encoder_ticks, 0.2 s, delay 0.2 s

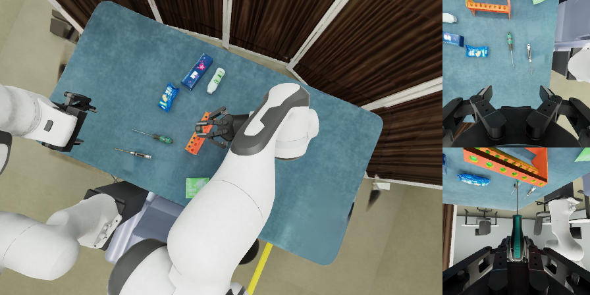R joints 47 30 -54 -117 74 70 -13, 460 -37 241, -38 87 -31, -92 -39 2, 24. L joints 1 -41 0 -153 0 113 46, 337 253 324, 3 1 -100, -100 1 -3, 85. Camera 399 -120 888, 5 1 -100, 39 -92 1
2587,2391,1429,711,2887,2846,1904,24,2056,1576,2045,313,2050,3334,2570,85

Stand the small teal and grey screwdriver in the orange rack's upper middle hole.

2591,2385,1430,700,2904,2858,1907,0,2056,1576,2045,313,2050,3334,2570,85
